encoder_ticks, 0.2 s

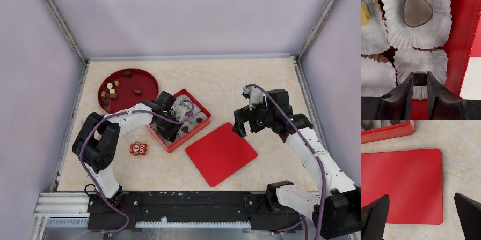R joints 13 62 51 -37 -19 -10, 266 -197 167, 53 46 -71, 54 -83 -14, 88. L joints -33 102 64 -34 17 14, 269 85 35, 7 -41 -91, -76 -61 22, 18. Camera -158 16 959, 49 3 -87, 1 -100 -3
2191,2752,2627,1629,1833,1937,88,1673,3210,2774,1661,2245,2205,18

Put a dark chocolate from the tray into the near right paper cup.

2191,2752,2627,1629,1833,1937,89,1676,3208,2770,1666,2250,2206,32
